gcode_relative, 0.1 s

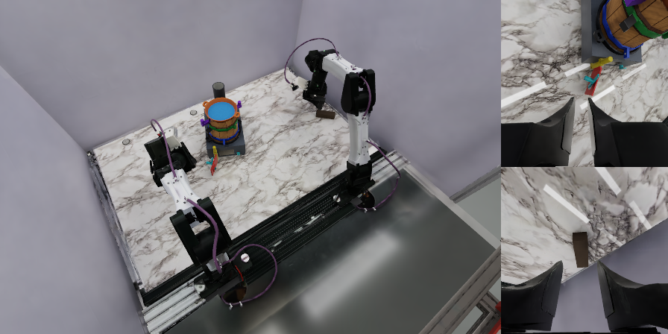R 406 -446 84, 6 -1 -100, 72 -69 5, 54. L 382 215 151, 63 -53 -57, -37 -85 38, 19. Camera -183 311 940, 45 -29 -85, -54 -84 0

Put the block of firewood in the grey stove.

T1 G91 G1 X-0.4 Y-1.0 Z-3.1 A0.0 B0.3 C0.0 S54.4
